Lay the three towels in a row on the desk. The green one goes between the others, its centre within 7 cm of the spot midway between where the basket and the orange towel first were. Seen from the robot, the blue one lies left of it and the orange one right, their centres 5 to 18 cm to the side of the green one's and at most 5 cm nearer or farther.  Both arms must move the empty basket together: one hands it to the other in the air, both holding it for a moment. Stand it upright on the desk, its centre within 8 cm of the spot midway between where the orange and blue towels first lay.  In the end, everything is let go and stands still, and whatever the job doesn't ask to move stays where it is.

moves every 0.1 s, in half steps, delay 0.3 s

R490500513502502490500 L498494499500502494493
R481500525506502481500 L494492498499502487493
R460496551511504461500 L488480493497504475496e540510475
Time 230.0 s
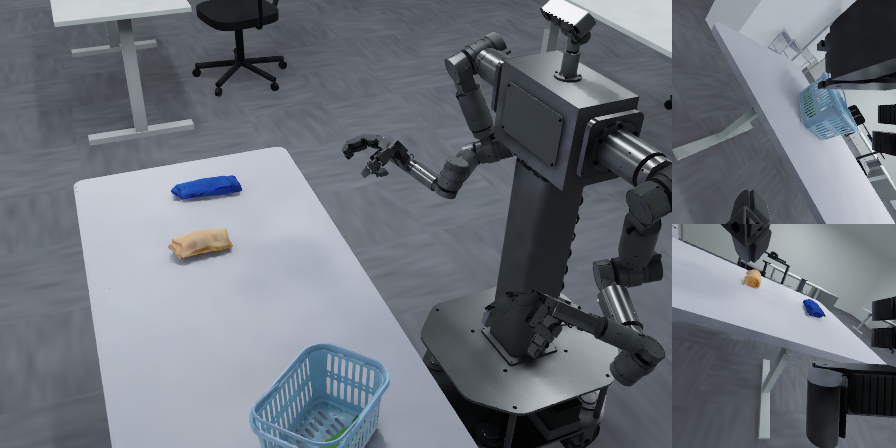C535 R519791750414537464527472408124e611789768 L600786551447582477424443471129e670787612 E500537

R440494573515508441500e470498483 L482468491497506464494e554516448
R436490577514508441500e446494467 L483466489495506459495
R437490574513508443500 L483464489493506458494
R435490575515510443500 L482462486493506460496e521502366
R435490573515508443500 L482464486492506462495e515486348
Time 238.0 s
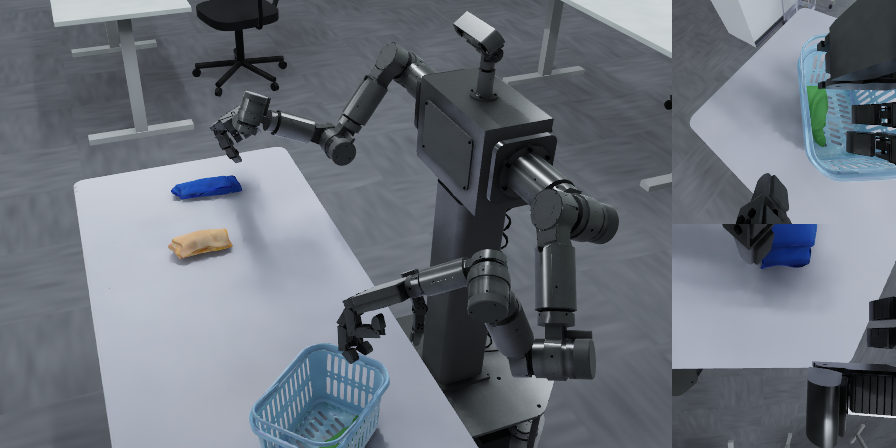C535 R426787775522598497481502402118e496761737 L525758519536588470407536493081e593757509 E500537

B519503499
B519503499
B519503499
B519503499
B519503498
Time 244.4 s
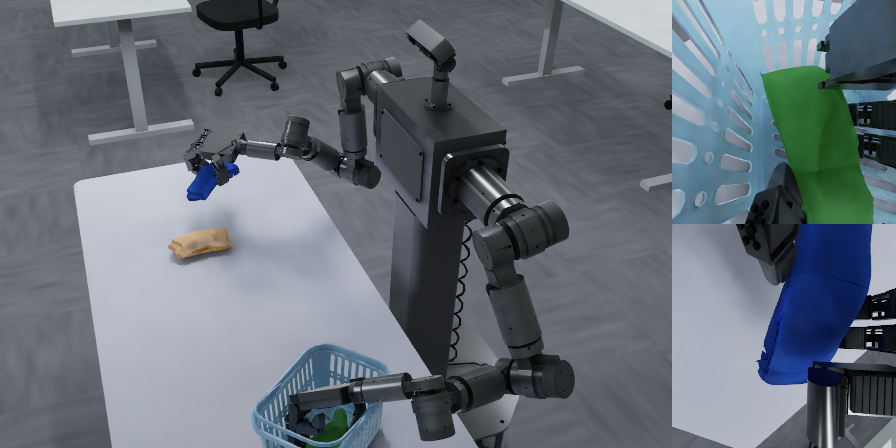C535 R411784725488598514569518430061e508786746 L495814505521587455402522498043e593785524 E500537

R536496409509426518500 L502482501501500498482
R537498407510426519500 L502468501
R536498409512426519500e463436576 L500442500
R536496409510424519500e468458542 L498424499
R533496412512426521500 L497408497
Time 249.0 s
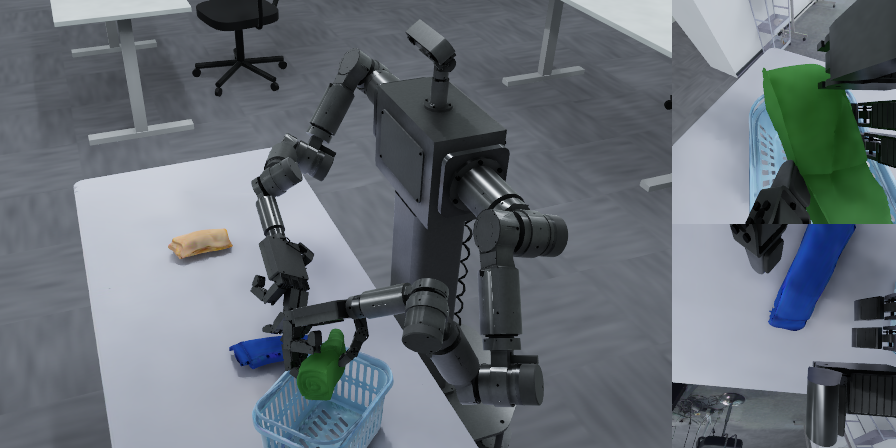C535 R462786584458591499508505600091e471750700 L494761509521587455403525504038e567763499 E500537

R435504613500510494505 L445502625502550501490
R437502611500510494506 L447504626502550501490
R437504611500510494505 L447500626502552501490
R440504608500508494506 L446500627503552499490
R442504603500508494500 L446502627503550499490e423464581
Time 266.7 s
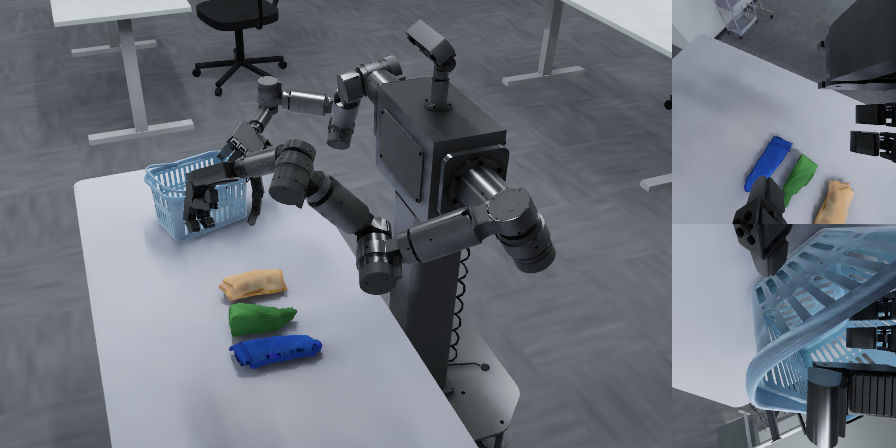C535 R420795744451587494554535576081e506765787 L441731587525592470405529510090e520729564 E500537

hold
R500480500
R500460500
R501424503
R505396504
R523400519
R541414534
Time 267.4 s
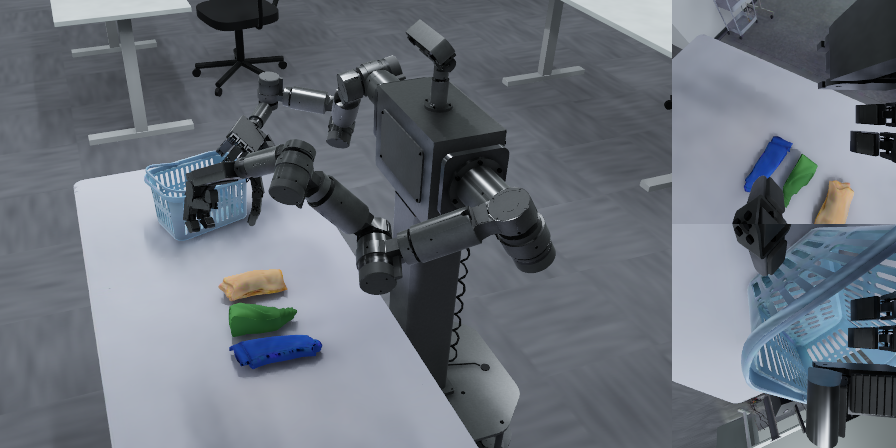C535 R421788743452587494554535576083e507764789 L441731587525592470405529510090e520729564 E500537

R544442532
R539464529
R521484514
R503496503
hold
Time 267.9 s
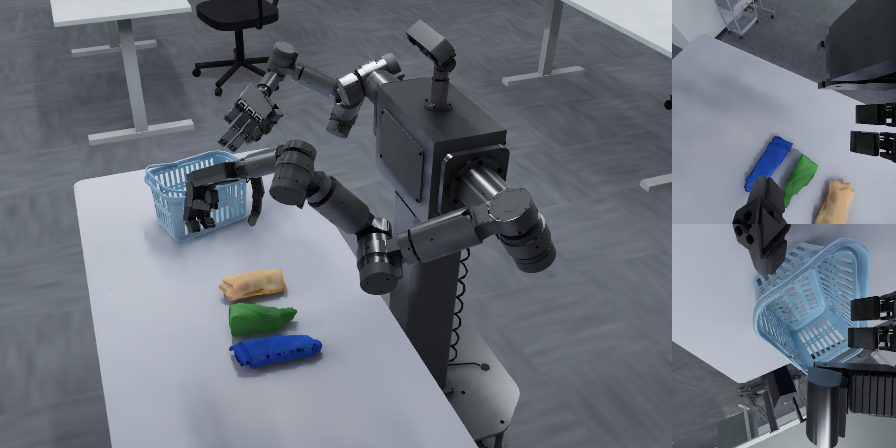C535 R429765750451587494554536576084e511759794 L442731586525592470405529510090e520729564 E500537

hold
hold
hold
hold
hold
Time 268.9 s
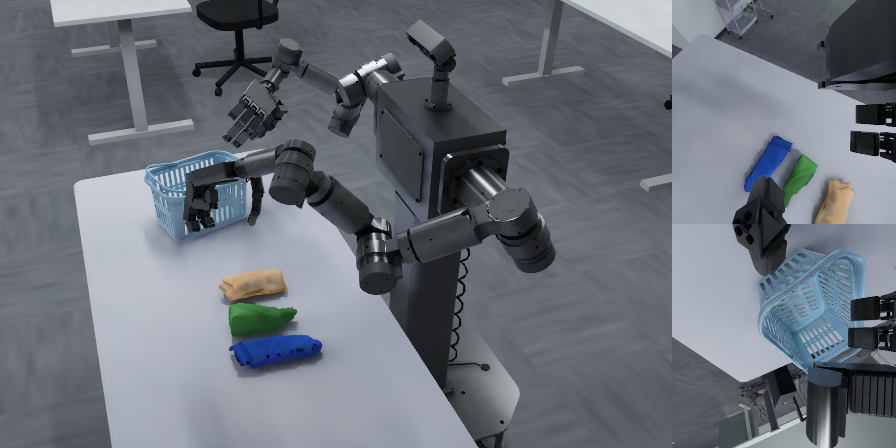C535 R430765751451587494554536576084e513759794 L441731587525592470405529510090e520729564 E500537

hold
hold
hold
hold
hold
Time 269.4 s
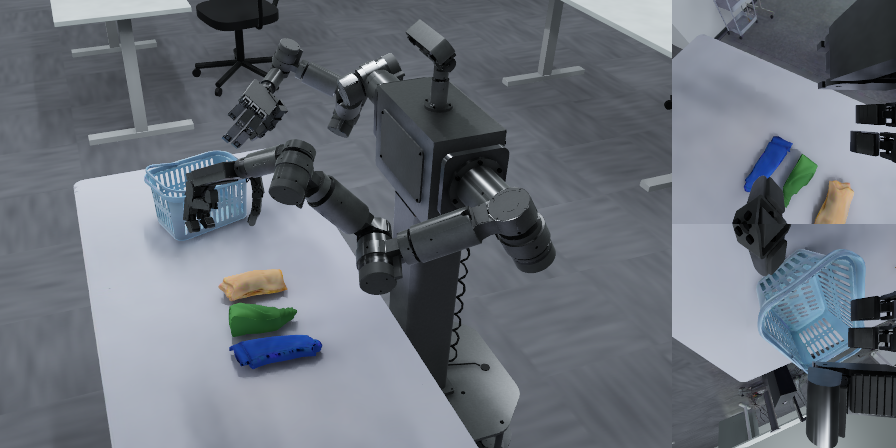C535 R430765751451587494554536576084e513759794 L441731587525592470405529510090e520729564 E500537

done
